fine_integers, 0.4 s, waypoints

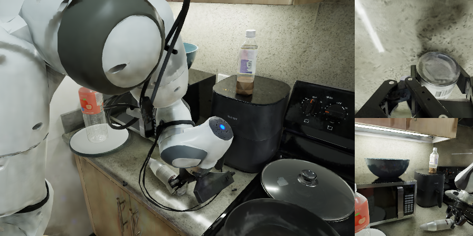R 486 46 26, 11 45 -89, -98 22 -1, 54. Camera -13 -332 618, 70 54 -46, 61 -79 0
48554,4574,2594,-17059,21342,4114,5420

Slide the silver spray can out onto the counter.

47910,3931,2693,-17181,21398,4160,1430
